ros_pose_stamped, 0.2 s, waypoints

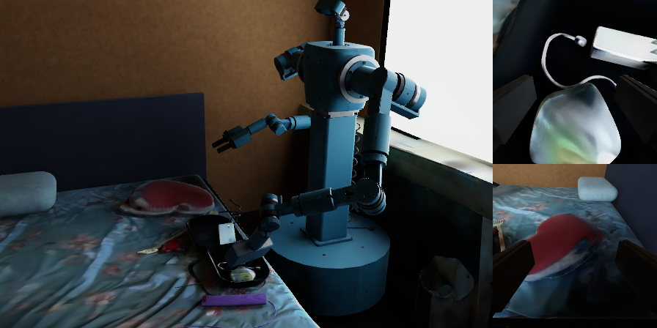R 375 -418 240, 92 1 -38, 1 -100 1, 72. L 525 314 56, 14 -60 -79, -97 -23 0, 71. Camera 988 1678 951, -32 -88 -34, -94 34 0
right_pose: {position: {x: 0.3753, y: -0.4176, z: 0.2399}, orientation: {x: 0.831, y: 0.008, z: 0.556, w: 0.001}}
right_gripper: {position: 0.0720}
left_pose: {position: {x: 0.5248, y: 0.3135, z: 0.0562}, orientation: {x: 0.743, y: -0.586, z: 0.256, w: 0.201}}
left_gripper: {position: 0.0710}

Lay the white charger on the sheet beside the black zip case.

right_pose: {position: {x: 0.3753, y: -0.4178, z: 0.2400}, orientation: {x: 0.831, y: 0.009, z: 0.556, w: 0.002}}
left_pose: {position: {x: 0.5186, y: 0.3041, z: 0.0799}, orientation: {x: 0.763, y: -0.561, z: 0.256, w: 0.192}}
left_gripper: {position: 0.0720}
